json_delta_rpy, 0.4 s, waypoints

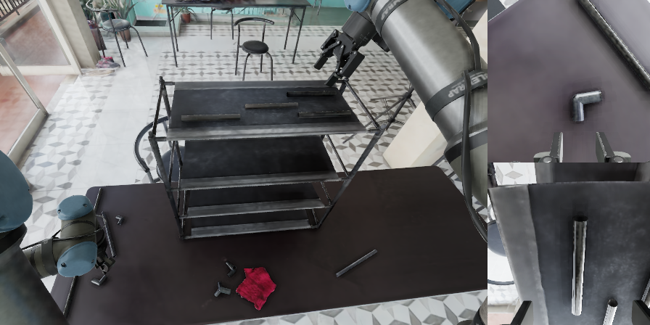R 660 -318 610, 0 42 -91, -100 0 0, 87. L 399 385 71, -17 11 -98, 58 81 -1, 34. Camera 74 -4 945, 65 -13 -75, -13 -99 6

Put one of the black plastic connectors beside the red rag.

{"right": {"position": {"x": -0.1, "y": 0.0, "z": 0.0}, "grip": 0.99}, "left": {"position": {"x": -12.8, "y": 10.7, "z": -57.9}, "rotation": {"roll": -6.8, "pitch": -9.9, "yaw": 1.1}}}
